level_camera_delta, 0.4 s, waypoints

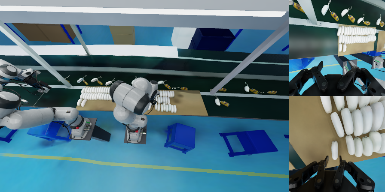R 64 1019 486, -6 98 -17, 95 1 -30, 45. L -955 780 542, 31 95 -2, 95 -31 -5, 90. Camera 1084, 0 86 51, 100 0 0

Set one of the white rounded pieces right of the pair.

R502537500500500500501 L500500500500500500500
